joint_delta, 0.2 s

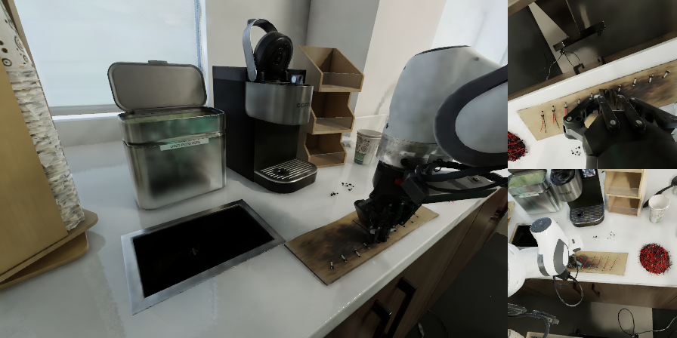R joints 11 -2 -4 -153 -1 152 30, 411 54 19, 0 -1 -100, 38 92 -1, 23. Camera 262 484 331, 74 -53 -42, -56 -83 4

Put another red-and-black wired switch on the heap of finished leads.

R500500499500500500500477
